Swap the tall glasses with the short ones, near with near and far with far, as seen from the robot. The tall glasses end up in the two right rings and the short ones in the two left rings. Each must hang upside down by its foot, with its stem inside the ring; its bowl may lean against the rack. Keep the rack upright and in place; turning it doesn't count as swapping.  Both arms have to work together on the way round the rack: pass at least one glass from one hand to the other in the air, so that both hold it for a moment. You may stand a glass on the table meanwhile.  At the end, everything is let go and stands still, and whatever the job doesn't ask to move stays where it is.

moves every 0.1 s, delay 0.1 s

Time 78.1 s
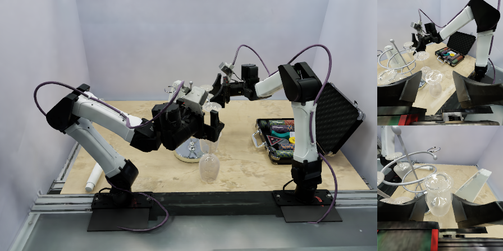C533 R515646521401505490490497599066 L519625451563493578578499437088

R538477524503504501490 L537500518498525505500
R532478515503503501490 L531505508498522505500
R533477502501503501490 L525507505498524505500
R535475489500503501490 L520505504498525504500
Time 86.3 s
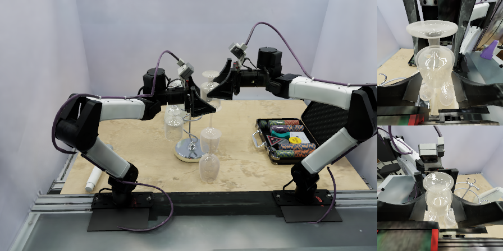C533 R514611470400502501501501600066 L520623469599495511511497401070

L500502499499500500483
L500502500499500500490
L500502500499500500490
L500502500499500500490
L500502500
L500502499
L500502500
L500502500
L500502500
L500502500
R500500500500500501521
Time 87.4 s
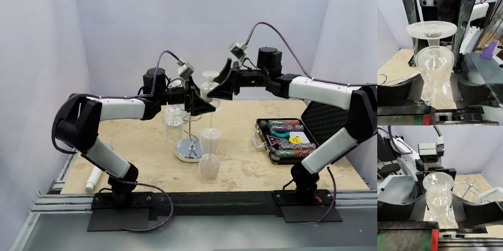C533 R514611470400502501501501600066 L520623469599495511511497401067

R500500500500500500521
R500500500500500500519
R500503500
R500506500
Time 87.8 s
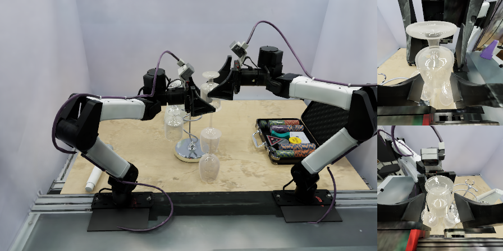C533 R514609470400501501501500600087 L520624469599495511511496401067

R500507500
R500507500
R500507500
R500507500
R509507499 L489508495497502502490
R518508498498498498500 L479518491494504503490
R529510499497501497500 L470516493494503503490
R534514500496503497500 L464508497496502502490
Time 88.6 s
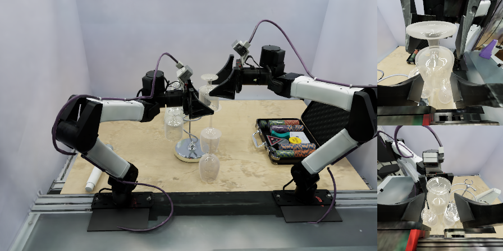C533 R519607472400500505505498600087 L514628469599497512512492401067

R526520499495508497468 L464492503500501501490
R516522500495511497468 L464484507503500500490
R507522502494514497476 L467483508503500500490
R503522504494517498500 L466482509504498501490
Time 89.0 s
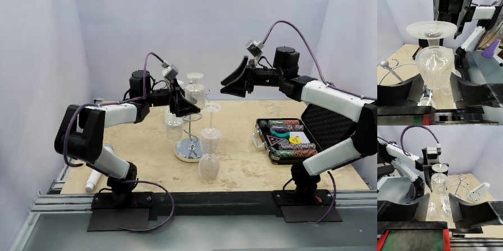C533 R526608471401499513513498599055 L504626474598496517517494402067

R503523505495520499500 L464479511507497501490
R504523507495521499500 L466477510509496501490
R501520507497522501500 L464481511510495501490
R497517507499522502500 L464486512509495502490
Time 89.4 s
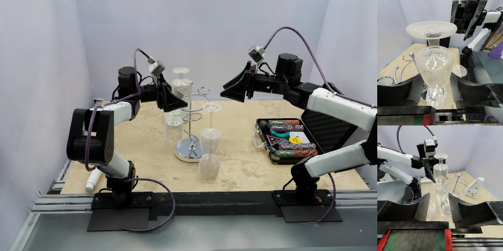C533 R526611469405497530530499595055 L492623480596495526526499404067

R494517507499521503500 L465490513509494503490
R493517507500521503500 L465499515506494504490
R493517508502522503500 L466507516503494504490
R493517507502521503500 L465512517502493503490
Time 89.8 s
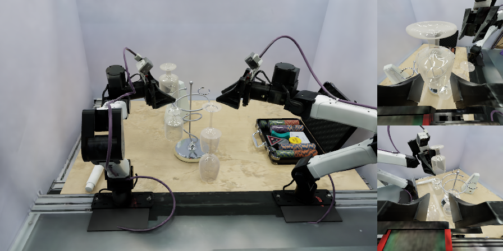C533 R523615467409497541541501591055 L482623485594496534535505406067

R495519503502521503500 L465515520502493503490
R498519502502521503500 L466517522502493503490
R499519500502520503500 L470516521501494503490
R505522496502521502500 L470514525502494503490
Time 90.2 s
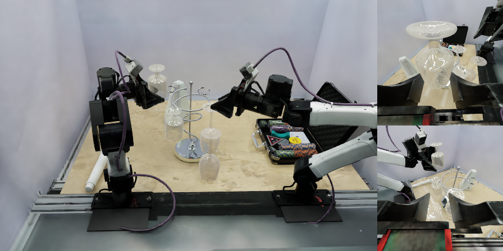C533 R520621463416495554554500584055 L470628494590497544544507411067

R509524492501522503500 L471511528505494504490
R512522493501519502500 L475506526506496504490
R517524491500519502500 L476505529506495504490
R522526489500519502500 L476504532507493504490
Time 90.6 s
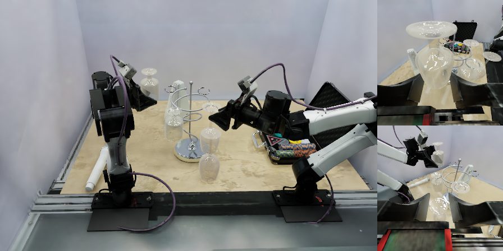C533 R521627458423493563563501577055 L464633500588498548548507413067

R521524488500516502500 L479503528506494504490
R520529487499514500500 L486508529505495503490
R521529490498514501500 L492510530504497503490
R518535489498512499500 L496512532505498503490
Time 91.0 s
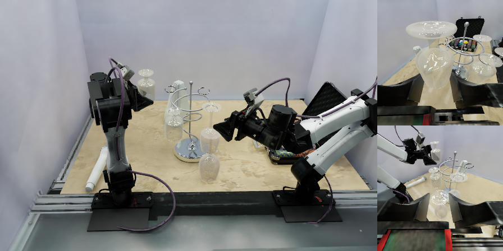C533 R526633452430492571571504570055 L460637508586498551551510415067

R513539489499510498500 L498514533504498503490
R509536496500510498500 L502512529505499503490
R506533499500509498500 L504509526505500504490
R504527505499508500500 L505506522506500504490
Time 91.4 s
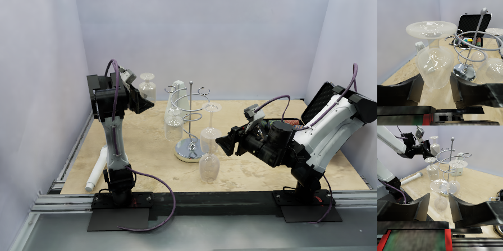C533 R526646448436495577577500564055 L461645516586499551551510415067

R504522509497508502500 L507505519505500504490
R503520509498506502500 L507505516504500503490
R503521508499505500500 L507504515504501503490
R501522505499503498500 L507503514503501502490
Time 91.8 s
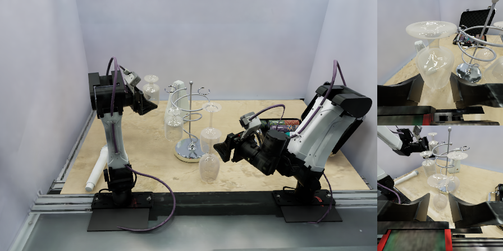C533 R526650449441496581581502559055 L464648519586500550550512414067

R500520503 L506502514504501502490
R499518503500502498500 L507501512504501502490
R498518502 L506500511504501502490
R499516502 L505498511504500502490
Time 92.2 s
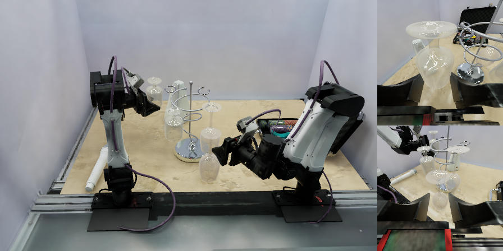C533 R524654449442497582582501558055 L467651521587501550549512414067

R500513502500501498500 L504497510504501502490
R500512502500501498500 L504497509504501502490
R500513502501501496500 L505498509503501502490
R500513502501500496500 L504497508503501502490
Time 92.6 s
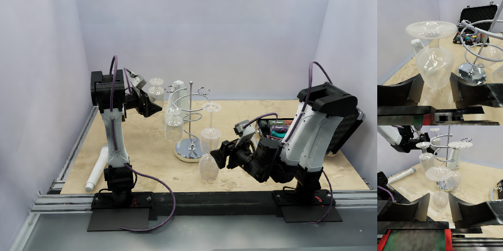C533 R524657450443497582582500557055 L468652522587501549549513414067

R501509501501500497500 L502496507503501502490
R501506501 L500495506503501502490
R501506501 L499496506
R501506501 L499496506
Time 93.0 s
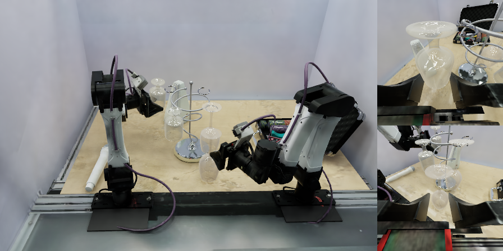C533 R524657450443497582582500557055 L469652522587501549548515414067

R501506501 L499496505
R501505501 L500497504
R501505500
R501503500 L501503499
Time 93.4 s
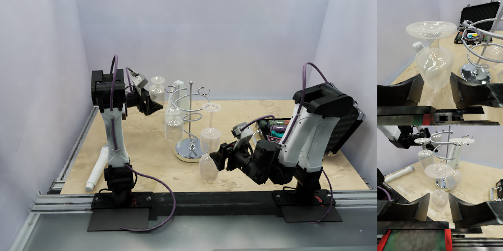C533 R524658450443498582582499557055 L468651524587500549548518414067

R502503500 L501503499
R501502500
hold
hold
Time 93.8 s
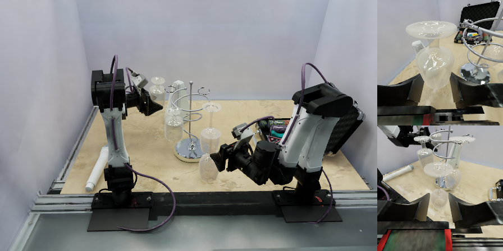C533 R524659450443498582582498557055 L468651524587501549548516414067

hold
hold
R494504503499500499500 L502502500500499499490
R488508507498500498500 L504506501499498499490
R481510516498501498500 L509503499500498500490
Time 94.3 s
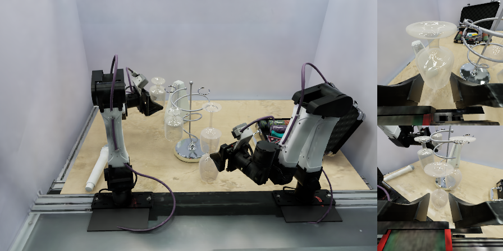C533 R524660452444499583583498556055 L469652524588501548548516414067

R475510521 L514500497501499500490
R475505521498501500500 L510499496
R478500518499501501500 L505499496
R484495509499500502465 L499499496
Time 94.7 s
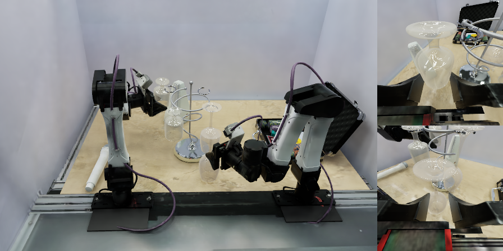C533 R520664460447502585585495553050 L473652524588501547547516413067

R487494503499500502465 L498499496
R489494498499499502475 L498499496
R491493499 L498499495
R492492499 L499498496
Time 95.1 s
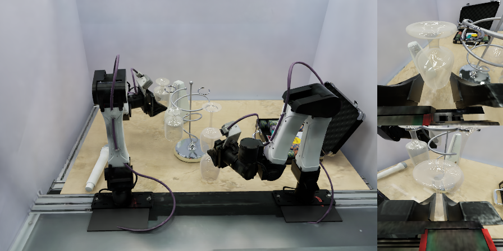C533 R519665460446503584584495554020 L473654524588502548548515413067

R492492499500501503500 L499495497
R493492499500501503500 L499493499503499500490
R496495500 L499494500
R499498500 L499498500
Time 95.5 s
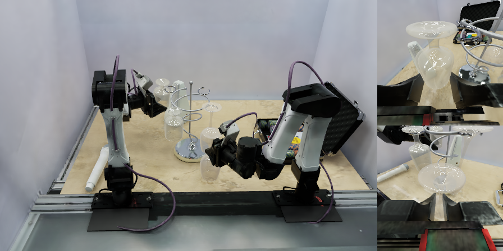C533 R517663460446501584584498554020 L473652523587501549548518414067

R501500500500500500480 L503502496
R501500500500500500480 L508503492499499499490
R501500500500500500488 L512503489
R501500500500500500491 L515500488
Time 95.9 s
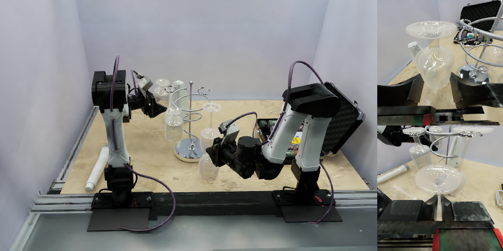C533 R517663460446501584584498554009 L474653521587501550549517415067

R501500500500500500491 L516498490
R501500500500500500491 L514498491
R502496500501500497491 L512501493
R503492500501500495491 L511504493500500500490
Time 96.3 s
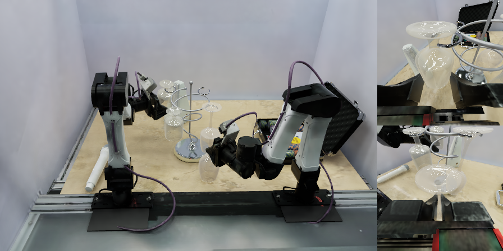C533 R517663460446502584584497554009 L478652518587500550549518415067

R503487499500497493491 L508512496498500500490
R501482498500495492491 L506519498497501500490
R499477496497490492491 L504513500
R497478494495486490491 L503507501500501500490
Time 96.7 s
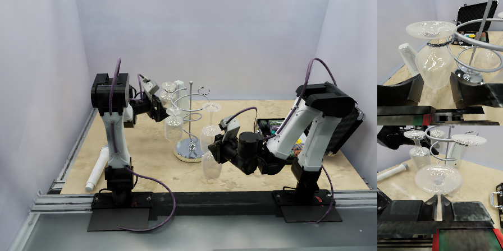C533 R518657460444504583582493556009 L479654517587500550549518415067

R500479494493481488491 L503506501499501500516
R503480494492479486491 L503506501499501500516
R510480495492476484491 L503507501498501500515
R515479496492474483491 L503509500497501500500
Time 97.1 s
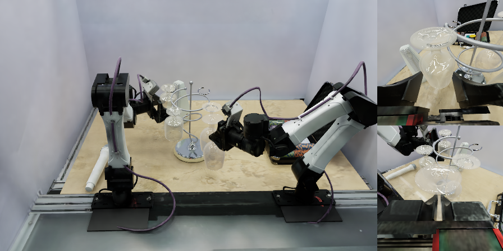C533 R519646460432512572572492569009 L479653517587499550549520415082

R513488494494478486491 L503511500496501500500
R516490498495480489491 L496513494494502500500
R517491501496480491491 L489515489492503500500
R516488503496482494491 L486515487492503500500
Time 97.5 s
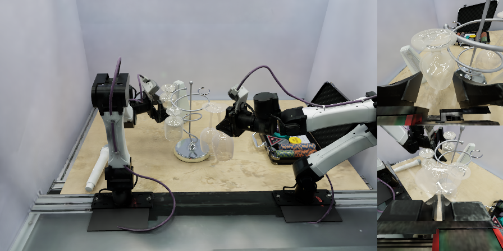C533 R526642464424526559559491580009 L479653516587499549548520415082

R517475511499484500491 L482513484492503499500
R513470512501482504491 L481509482493503499500
R506477507502483503491 L486505484495503499500
R504475513505484505491 L488502485496503499500
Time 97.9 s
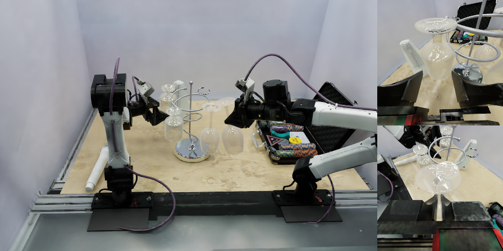C533 R534638472422528556556493582009 L473655514587500550549517415082

R499471513508482507491 L490502486496503499500
R498468515509484508491 L490504487495503499500
R498467525511486509491 L490503488495502499500
R493467527513484510491 L492503488495502499500
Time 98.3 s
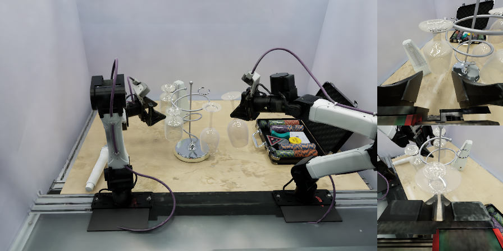C533 R537637479418527550551494586009 L470654512587500549548519414082

R493469534514483509491 L492503488494502499500
R494469526515487509491 L494505489494502498500
R490469524516486509491 L494505491494502498506
R486471525517485509491 L494505491495502498506
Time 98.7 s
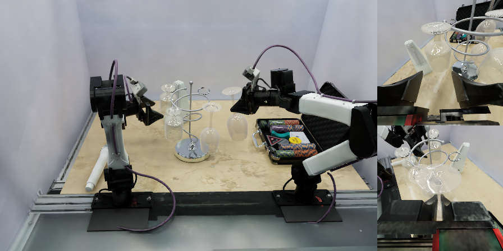C533 R537637490414524544545495589009 L469653510587500549548518414084

R487476536516486508491 L493502492496501499500
R491479534514490507491 L493502493496501499500
R488480531514489507491 L493500492497501499500
R484480530514487508491 L493500492497501499500
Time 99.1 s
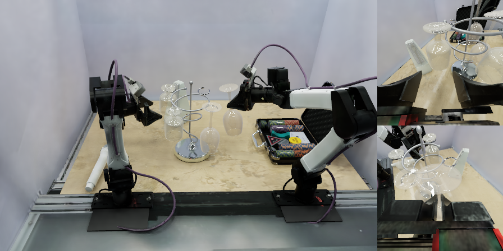C533 R536640501410520539539495592009 L467652510587500549548519414088

R482482534514487508491 L492500492496501499500
R482490536511487508491 L491497492497500499500
R482493535509487508491 L490496493498500500500
R485486523509489507491 L492499494497500499500
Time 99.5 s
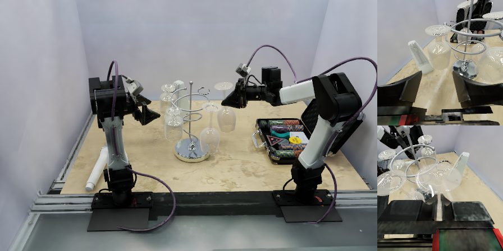C533 R530644513406515529529495596009 L464649509586499550549521416088

R486486521509489507491 L495502495496501499500
R487486518509489507491 L497505496495501499500
R486488522508489507491 L498505496495501499500
R487495522506490506491 L498505496495501499500
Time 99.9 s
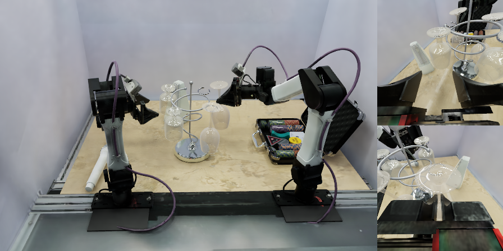C533 R526645519403511523523493597009 L464649509586499550550521416088

R489496517505491505491 L497504497496501499500
R490493515506491505491 L498503497497501499500
R492491513506491505491 L498502498
R493490512506492504491
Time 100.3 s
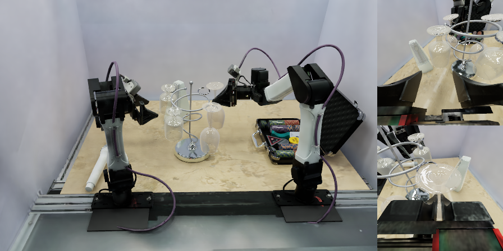C533 R523649526402509517516494598009 L463650508587500550549518415088

R494491511505492504491
R494491510505493504491
R495491509505493504491
R496492508504493503491
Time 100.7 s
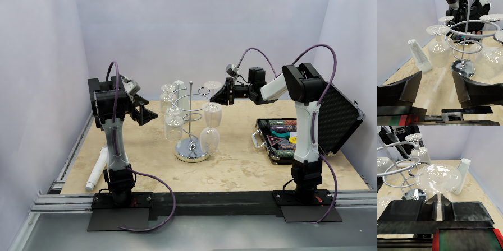C533 R521650529401507513512493599009 L463650507587500549549518414088

R497491506504494503491
R498491506503495503491
R498493505503495503491
R498494506502495502491
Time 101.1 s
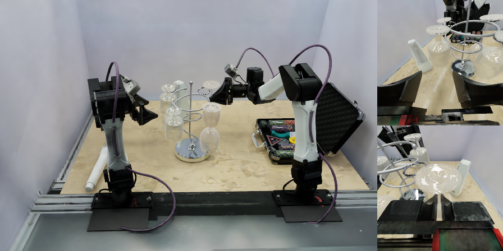C533 R520650531401506509509493599009 L463650507587500549549518414088

R499493505503496502491
R500491503503497502491
R501491500502498502491
R501491500502498502491
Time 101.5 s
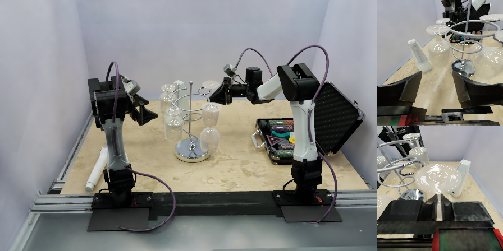C533 R519651532400505508507493599009 L463650507587500549549518414088

R501491500502498502491
R501492500503498501491
R501492501503498501491
R501494501
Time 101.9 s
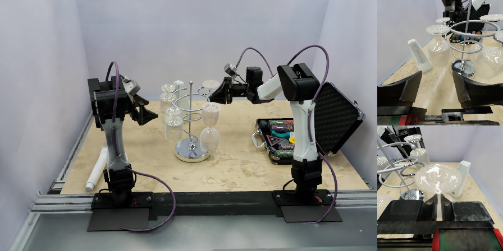C533 R520649532400504506506492599009 L463650508587500549549517414088

R500496500
hold
hold
hold
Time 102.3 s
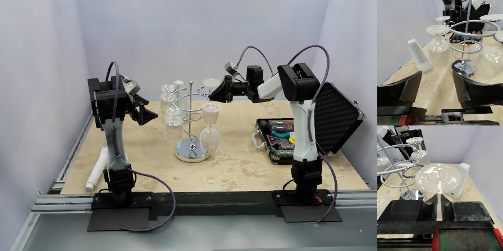C533 R520648532400503506505490599009 L463650508587500549549518414088

R496497498502501500491
R493492496504502501491
R491489493505502501491
R490486491505502502491
R491488490504501501491
R494490491503501501491
R498491492
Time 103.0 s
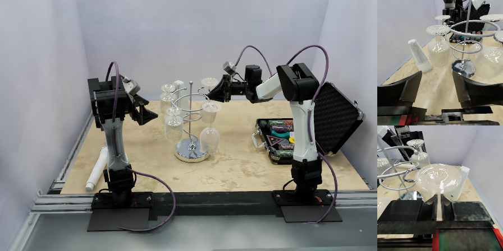C533 R517647531400502505505487599009 L463650508587500549549518414088

R499493493
R500493493
R500493493
R499494493
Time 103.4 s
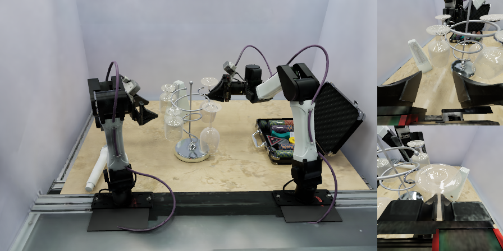C533 R517646531400502506506486599009 L463650508587500549549518414088

R498497495
R496502493
R494507491498502499491
R491506487
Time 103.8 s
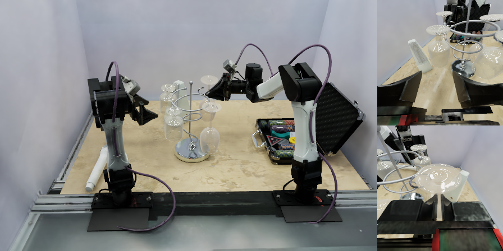C533 R516645529400502507507486599009 L463650508587500549549518414088

R489502484
R489499484
R490500485
R491512489
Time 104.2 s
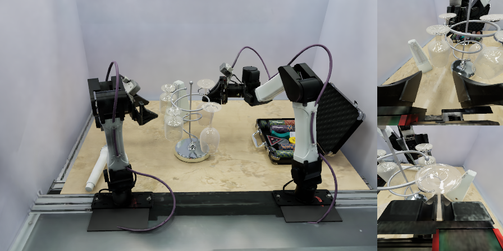C533 R512645522400503507507486599009 L463650508587500549549518414088

R492523492499500500491
R495529496497500499491
R497531500496500499491
R499519502498500499491
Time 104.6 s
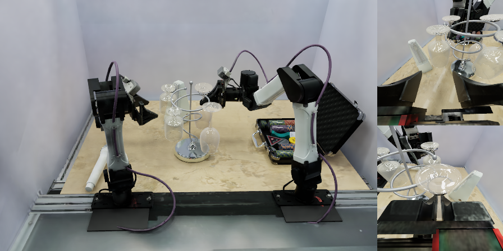C533 R511649519400502507507485599009 L463650508587500549549518414088

R499508501499500500491
R499503500500500500525
R499503501500500500525
R500503501500500500522
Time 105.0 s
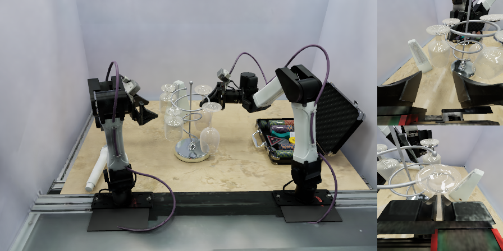C533 R511649519400502507507484598032 L463650508587500549549518414088

R500506500
R500507500
R501507500497500499500
R501508500497500499500
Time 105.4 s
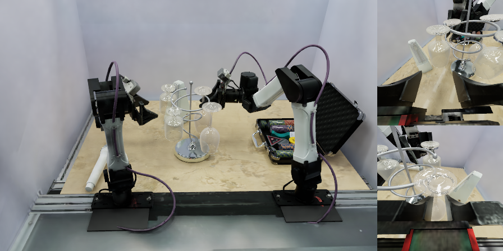C533 R510649519400501507507483598033 L463650508587500549549518414088

R500507500497500499500
R500507500497500499500
R511507500497499499500
R521507500497498499500
R527507500496498498500
R528503500495498498500
R523497497496498499500
R518493494497497499500
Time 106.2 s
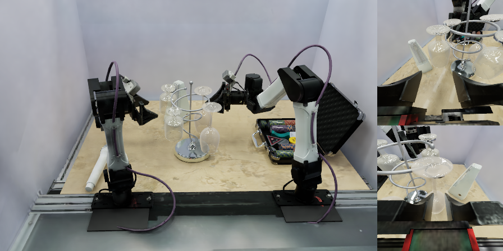C533 R519651521400503508508488599033 L463650508587500549549518414088

R515491493499497500540
R514491495500498500540
R514491496500499500540
R514490497500500500516
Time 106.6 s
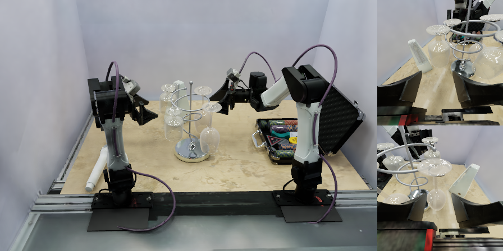C533 R521649519400503507507487599076 L463650508587500549549518414088

R513489498501500500511
R513488499502500501500
R510492500
R507496499
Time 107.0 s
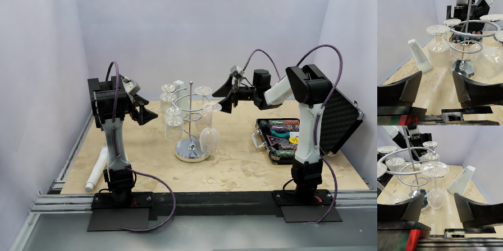C533 R524646520400502509508485599087 L463650508587500549549518414088

R505497499
R504497498
R504497498
R504497499
R503497499
